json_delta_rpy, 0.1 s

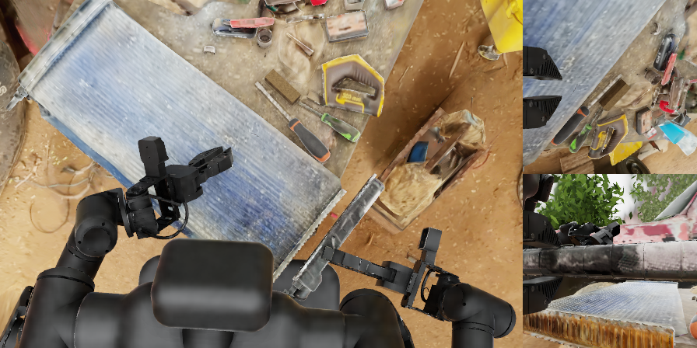R 146 -199 126, 28 96 4, 2 4 -100, 38. L 347 29 113, 56 -52 -65, -15 -83 54, 20. Camera 79 -70 1429, 17 1 -98, 5 -100 0

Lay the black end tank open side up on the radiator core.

{"right": {"position": {"x": 12.5, "y": 7.4, "z": 9.6}, "rotation": {"roll": 0.8, "pitch": -0.3, "yaw": 0.3}, "grip": 0.00}, "left": {"position": {"x": 2.0, "y": -0.4, "z": 6.9}, "rotation": {"roll": -3.2, "pitch": 1.3, "yaw": -1.6}, "grip": 0.31}}
